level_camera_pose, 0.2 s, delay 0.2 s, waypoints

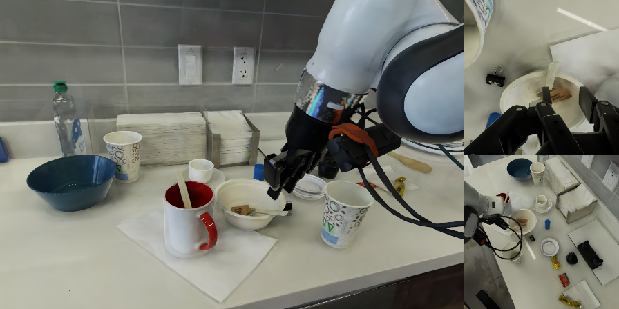R 107 278 443, -17 96 21, -77 0 -63, 36. Camera 407, 3 44 90, 100 -7 0
R527570361483596521423500437036

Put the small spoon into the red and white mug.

R530574360484597520424501436036
